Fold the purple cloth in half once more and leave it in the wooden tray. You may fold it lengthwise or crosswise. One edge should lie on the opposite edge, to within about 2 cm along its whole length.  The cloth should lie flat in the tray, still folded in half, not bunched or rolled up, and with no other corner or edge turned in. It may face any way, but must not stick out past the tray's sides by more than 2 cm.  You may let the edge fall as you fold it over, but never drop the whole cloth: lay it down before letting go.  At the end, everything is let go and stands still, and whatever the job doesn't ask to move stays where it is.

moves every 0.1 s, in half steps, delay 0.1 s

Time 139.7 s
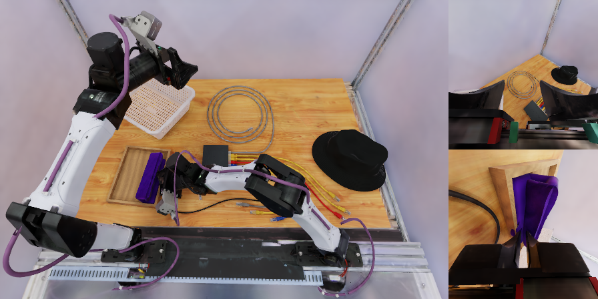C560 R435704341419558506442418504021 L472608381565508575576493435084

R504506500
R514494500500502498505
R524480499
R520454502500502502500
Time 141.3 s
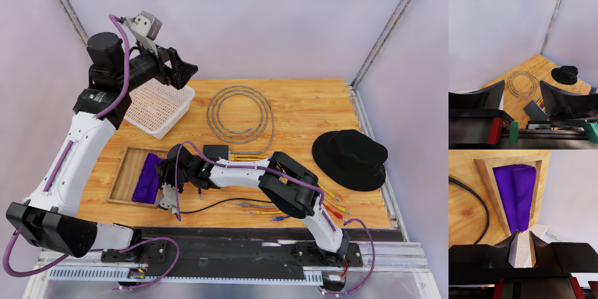C560 R437693342418557507444418505026 L472608381565508575576493435084

R492486501
R496496500
hold
hold
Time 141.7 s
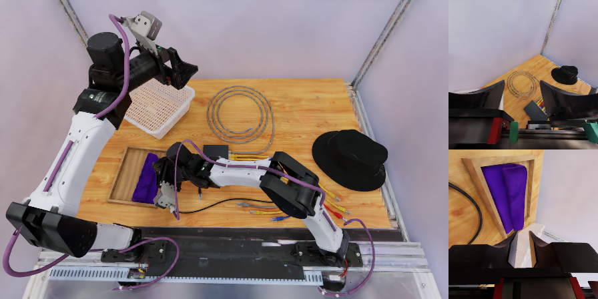C560 R436691342417555507445416505026 L472608381565508575576493435084

hold
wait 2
R484502502
R467502504
R435504508
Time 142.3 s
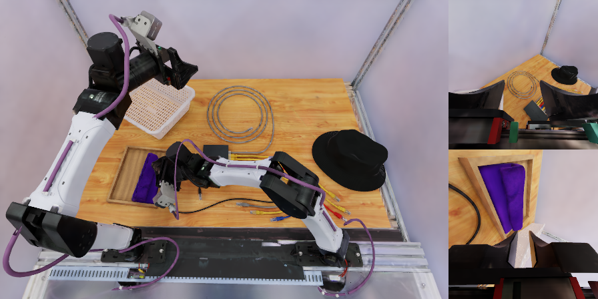C560 R434686343415552508448414504026 L472608381565508575576493435084

R414534507497500494500
R413582499494500483500
R426616495491502477500
R459638493491504475500
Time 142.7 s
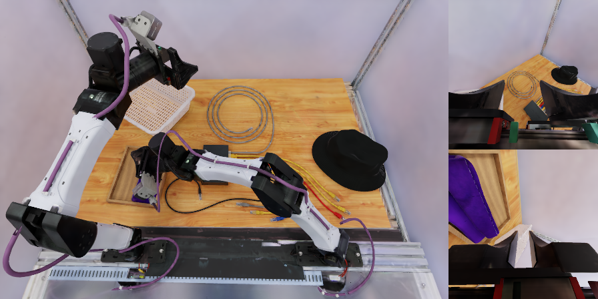C560 R418680345411545507455411501026 L472608381565508575576493435084

R482642498491504475500
R508634497493504477500
R518620498494504481500
R525606497496504485500
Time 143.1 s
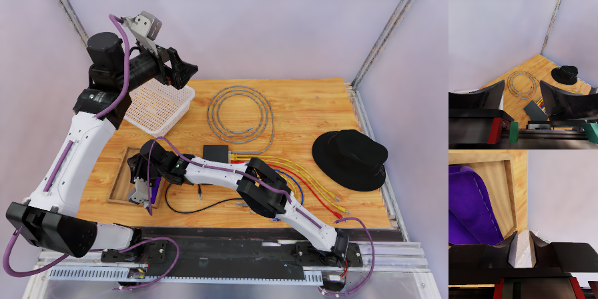C560 R415691345413549506451413503026 L472608381565508575576493435084

R531606496498504486500
R533604496498504486500
R530588500498504488500
R522570503499504490500
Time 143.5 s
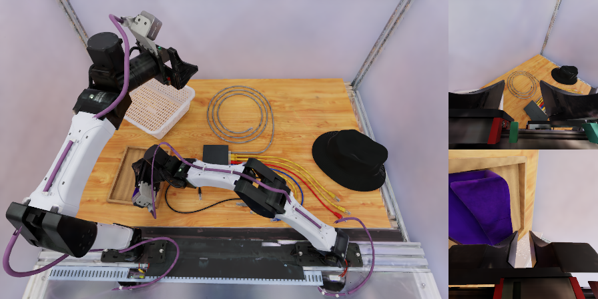C560 R417697344414551506449414503026 L472608381565508575576493435084

R520564501499504490500
R518562498498504488500
R520564499498504488500
R520562501498504488500
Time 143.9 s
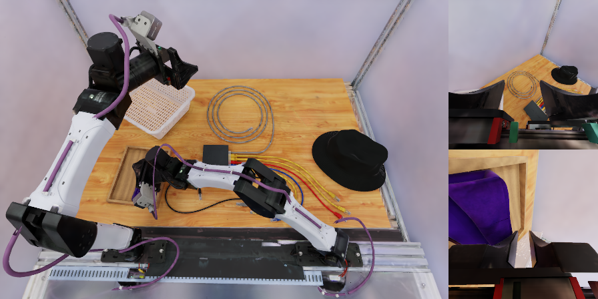C560 R417697344413550506450413503026 L472608381565508575576493435084

R520562501498504488500
R520558501498504488500
R514548500497502490500
R510540499497502492500
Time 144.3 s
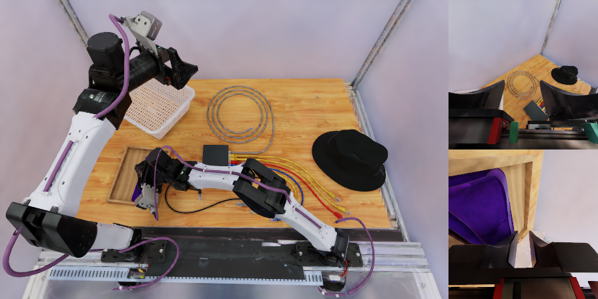C560 R418700344415551508449414503026 L472608381565508575576493435084

R508536497497500492500
R508534497497500492500
R508532497497500492500
R509530495497500492500
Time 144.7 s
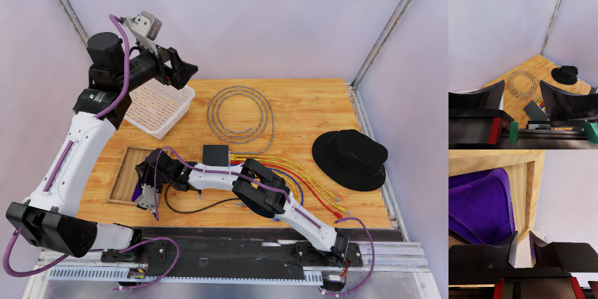C560 R418701344415551508449414503026 L472608381565508575576493435084

R509528495497500494500
R509526495497500494500
R509526495497500494500
R509526495497500492500
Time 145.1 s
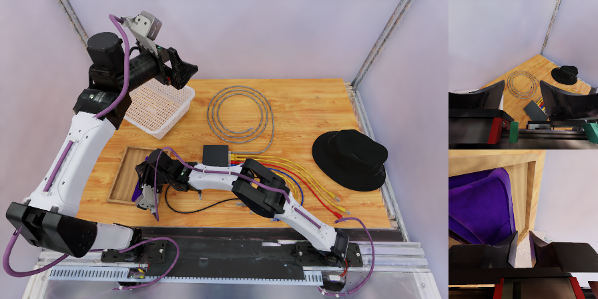C560 R418701344414551508449414503026 L472608381565508575576493435084

R509524495497500492500
R508524497497500492500
R508524497497500492500
R508496497497500492500
R508468497497500494500
R515432496497500494500
R521396497497500494500
R549366494499500496509
R571338495500500500509
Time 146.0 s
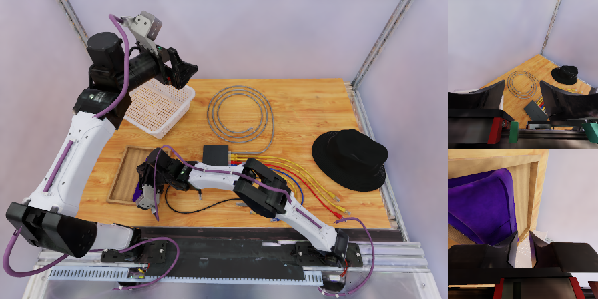C560 R421700343418557507443418506028 L472608381565508575576493435084

R593322496503498506515
R601312501504498513510
R584308504510496519513
R566308502511494524507
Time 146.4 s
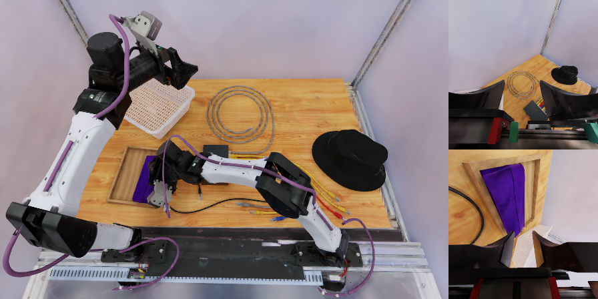C560 R439689343423564507437423511045 L472608381565508575576493435084

R540330499513492526506
R525356495511492524500
R509384495511492522500
R499398496511492522500
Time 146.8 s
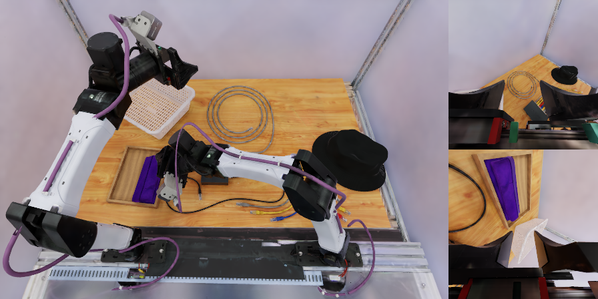C560 R445680342423563507438422511050 L472608381565508575576493435084

R494398499511492524500
R490394501513492526500
R488388502513492526500
R488388502513492526500
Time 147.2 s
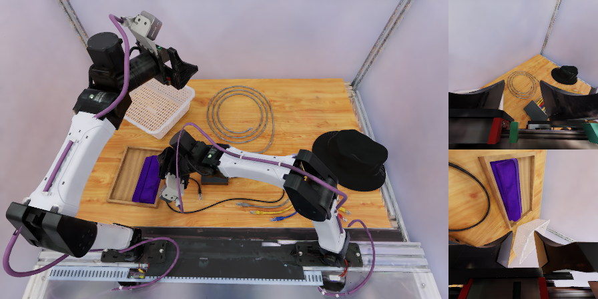C560 R446681342423564506437423511050 L472608381565508575576493435084

R488392502513494526500
R490406503511496522500
R487432504510498517500
R489464505505500511500
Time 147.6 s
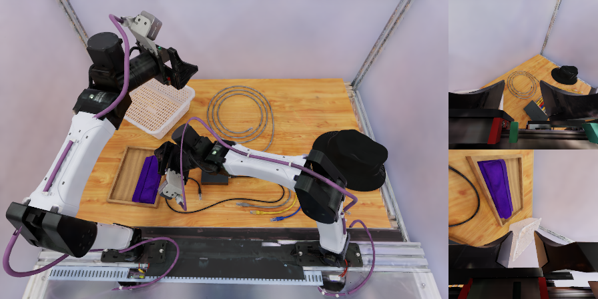C560 R446668342417556506444417506050 L472608381565508575576493435084

R491490505
R493498505
R496500503
R496502503
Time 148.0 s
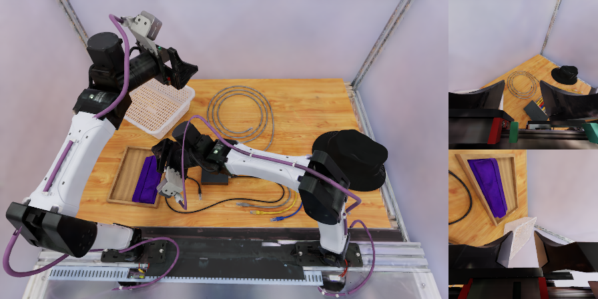C560 R445666342416554507446416504050 L472608381565508575576493435084

R498508502
R500512502
R500514502
R500514502
R500514500
R500514500
R500512500
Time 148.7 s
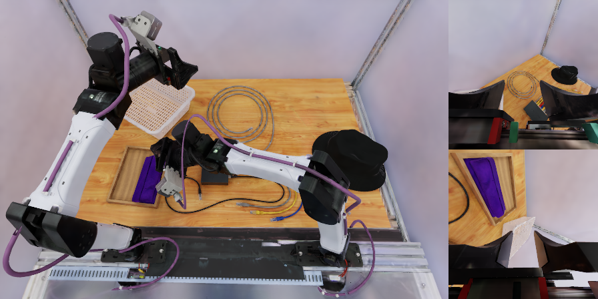C560 R444666342416553507447415504050 L472608381565508575576493435084

R502510500
R502506500
hold
hold
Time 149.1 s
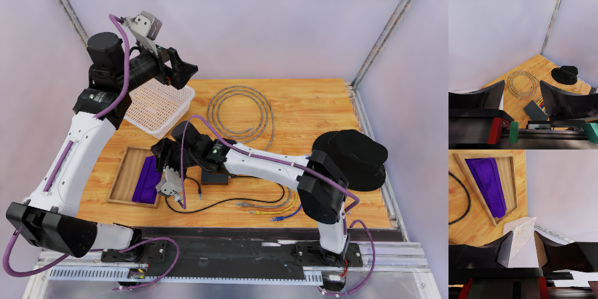C560 R444666342416554507446416505050 L472608381565508575576493435084

hold
hold
hold
hold
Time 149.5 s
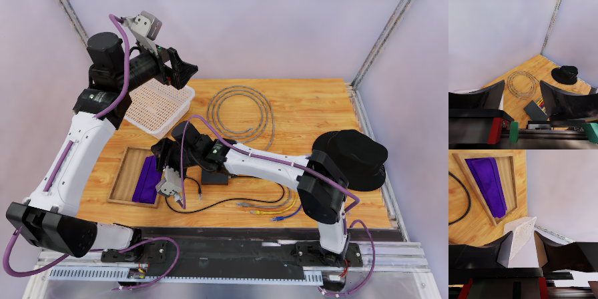C560 R444666342416554507446416505050 L472608381565508575576493435084

hold
hold
hold
hold
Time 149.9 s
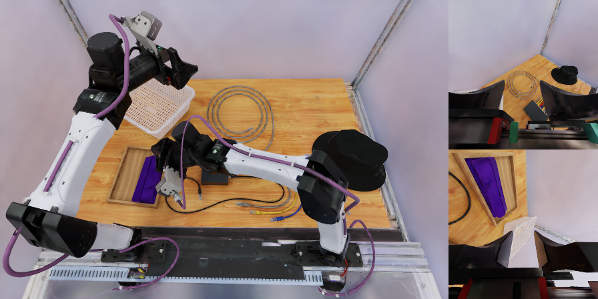C560 R444666342416554507446416505050 L472608381565508575576493435084

hold
hold
hold
hold
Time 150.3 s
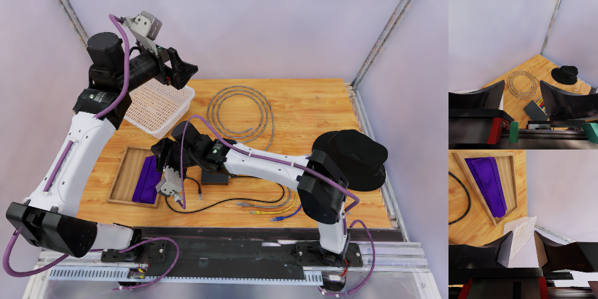C560 R444666342416554507446416505050 L472608381565508575576493435084

done
